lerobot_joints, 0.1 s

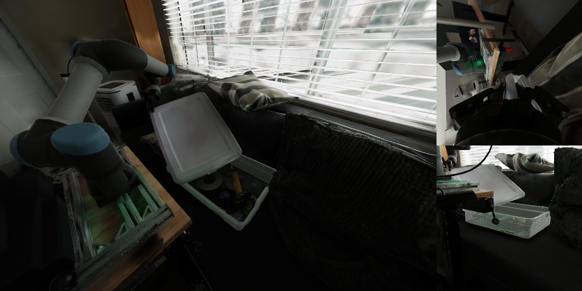R joints -139 -29 49 -51 -99 -89, 373 452 494, -54 -68 -50, 39 32 -86, 12. Camera 40 -546 905, 53 59 -61, 72 -70 -6
{"j1.pos": -138.9, "j2.pos": -28.7, "j3.pos": 49.4, "j4.pos": -50.6, "j5.pos": -99.2, "j6.pos": -89.3, "grip.pos": 14}

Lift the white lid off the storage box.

{"j1.pos": -137.6, "j2.pos": -24.4, "j3.pos": 41.0, "j4.pos": -46.0, "j5.pos": -97.9, "j6.pos": -89.0, "grip.pos": 0}
